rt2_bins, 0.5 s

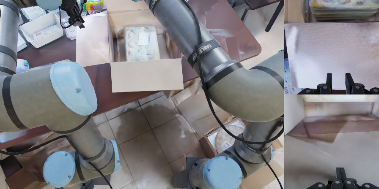R 611 -151 338, 4 -32 -95, 99 14 0, 0. L 599 279 268, 3 -19 -98, -99 -15 0, 25. Camera -46 -9 1005, 39 1 -92, 3 -100 0

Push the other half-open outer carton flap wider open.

0 144 70 81 174 134 128 255 125 101 133 140 130 128 115
